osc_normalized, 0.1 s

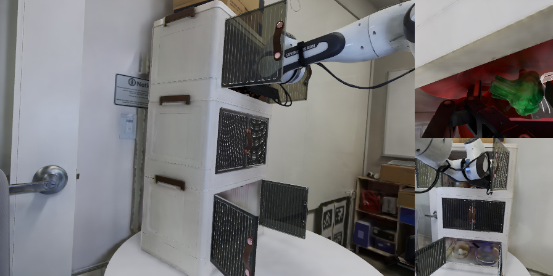R 920 -105 577, 77 -7 -63, 22 96 16, 75. Camera 154 571 440, 82 -57 -2, -57 -82 6

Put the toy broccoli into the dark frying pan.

[0.000, 0.000, 0.000, 0.000, 0.000, 0.000, -0.71]
